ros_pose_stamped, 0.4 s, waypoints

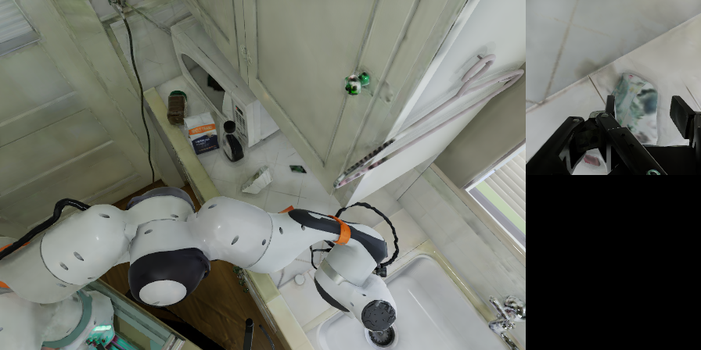R 510 -569 67, 50 13 -86, 49 -86 15, 52. Camera 182 -440 1084, 39 23 -89, 50 -87 0
pose: {position: {x: 0.5100, y: -0.5688, z: 0.0671}, orientation: {x: 0.926, y: 0.266, z: 0.267, w: 0.007}}
gripper: {position: 0.0517}

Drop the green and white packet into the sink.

pose: {position: {x: 0.5516, y: -0.5609, z: 0.0431}, orientation: {x: 0.925, y: 0.233, z: 0.299, w: -0.019}}
gripper: {position: 0.0450}
